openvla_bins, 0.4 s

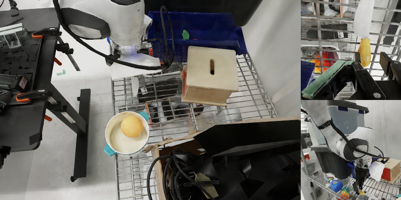R -78 -116 682, -8 26 96, -97 21 -14, 37. Camera 584, 0 -45 -89

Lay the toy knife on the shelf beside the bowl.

128 130 132 128 128 128 107
